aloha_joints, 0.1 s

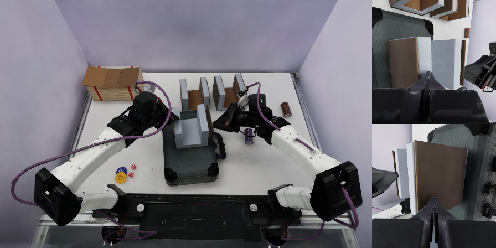R joints 21 71 48 -12 -31 50, 274 -74 205, 47 74 -48, 5 -56 -82, 0. L joints -35 67 57 -24 0 -57, 283 76 238, 69 -47 -55, 7 -71 70, 0. Camera -203 21 949, 54 2 -84, 0 -100 -2
[-0.614, 1.169, 1.000, -0.411, -0.008, -0.990, 0.00, 0.373, 1.232, 0.846, -0.209, -0.541, 0.879, 0.00]

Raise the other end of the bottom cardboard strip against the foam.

[-0.612, 1.177, 1.001, -0.448, 0.001, -0.984, 0.00, 0.409, 1.273, 0.905, -0.193, -0.493, 0.903, 0.00]
